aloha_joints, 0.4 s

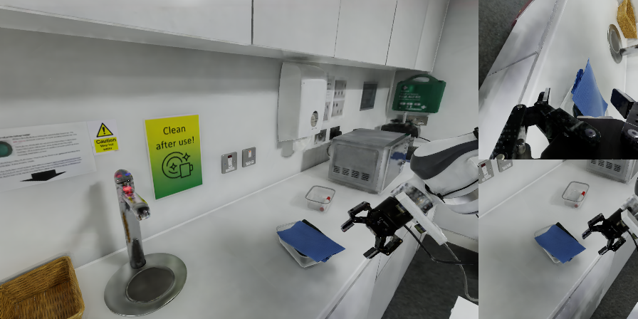R joints 7 -40 -18 -169 56 136 6, 371 72 116, 37 66 -65, 66 30 69, 87. Camera 144 650 537, 75 -59 -31, -62 -79 0
[0.117, -0.701, -0.308, -2.955, 0.970, 2.373, 0.108, 1.00]

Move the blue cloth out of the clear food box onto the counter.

[0.102, -0.696, -0.373, -2.995, 1.165, 2.411, 0.130, 1.00]
